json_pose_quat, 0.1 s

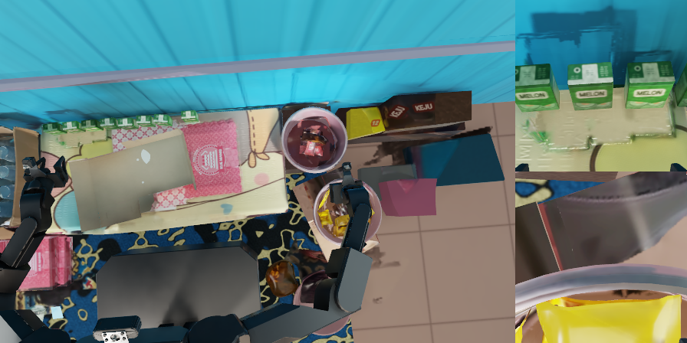R 374 -628 46, 22 3 -98, 4 -100 -2, 67. L 534 324 201, 82 0 -57, -1 -100 -1, 59. Camera 342 -328 1377, 9 0 -100, -8 -100 -1
{"right": {"position": [0.374, -0.628, 0.046], "rotation": [0.013, -0.994, -0.018, -0.111], "gripper": 0.067}, "left": {"position": [0.534, 0.324, 0.201], "rotation": [0.002, -0.886, 0.006, -0.463], "gripper": 0.059}}

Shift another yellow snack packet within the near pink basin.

{"right": {"position": [0.347, -0.638, 0.071], "rotation": [0.003, -0.995, -0.025, -0.093], "gripper": 0.066}, "left": {"gripper": 0.060}}
